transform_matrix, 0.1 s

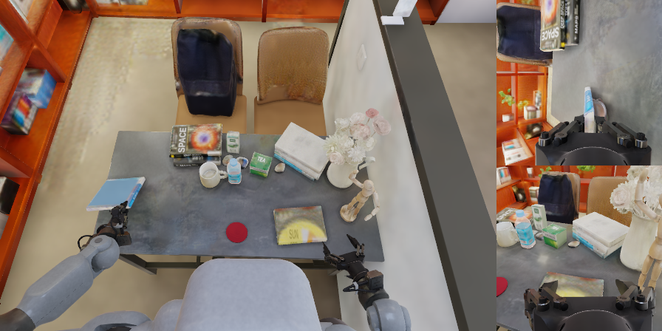R 302 -326 235, 80 23 -55, 28 -96 0, 89. L 460 443 136, 79 6 -61, -60 -6 -79, 15. Camera 45 -37 1296, 45 1 -89, 1 -100 0
right matrix: 0.532 0.277 0.800 0.302 0.157 -0.961 0.228 -0.326 0.832 0.005 -0.555 0.235; gripper: 0.089
left matrix: 0.087 -0.605 0.791 0.460 -0.996 -0.059 0.064 0.443 0.008 -0.794 -0.608 0.136; gripper: 0.015

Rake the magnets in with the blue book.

left matrix: 0.071 -0.620 0.781 0.418 -0.997 -0.050 0.051 0.438 0.007 -0.783 -0.622 0.126; gripper: 0.000
